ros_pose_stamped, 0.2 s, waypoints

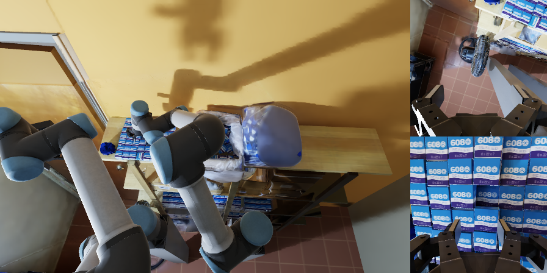R 447 340 50, 0 22 -98, 0 -98 -22, 48. L 163 498 355, 2 0 -100, 33 -95 0, 85. Camera -151 -36 1126, 51 3 -86, 5 -100 0
right_pose: {position: {x: 0.4467, y: 0.3403, z: 0.0504}, orientation: {x: -0.994, y: 0.001, z: 0.001, w: 0.112}}
right_gripper: {position: 0.0475}
left_pose: {position: {x: 0.1628, y: 0.4983, z: 0.3548}, orientation: {x: 0.986, y: 0.165, z: 0.013, w: 0.000}}
left_gripper: {position: 0.0849}

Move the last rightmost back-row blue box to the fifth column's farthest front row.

right_pose: {position: {x: 0.4796, y: 0.3089, z: 0.0465}, orientation: {x: -0.995, y: 0.003, z: -0.040, w: 0.090}}
right_gripper: {position: 0.0476}
left_pose: {position: {x: 0.1630, y: 0.4984, z: 0.3548}, orientation: {x: 0.986, y: 0.166, z: 0.013, w: 0.000}}
